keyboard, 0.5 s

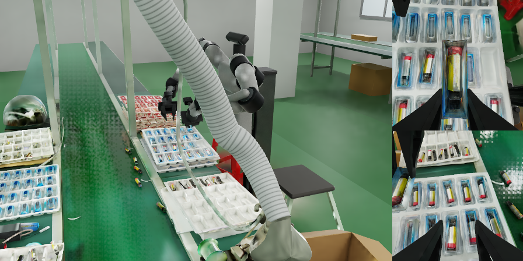R -136 633 1916, 17 53 -83, -98 2 -18, 34. L -35 644 1839, -16 75 64, 96 -3 27, 25. Camera 864, 0 34 94, 100 0 0

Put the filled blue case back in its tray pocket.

R> f21 w29 i16 j3 L> d70 f76 w58 k8 q2 l2 x25
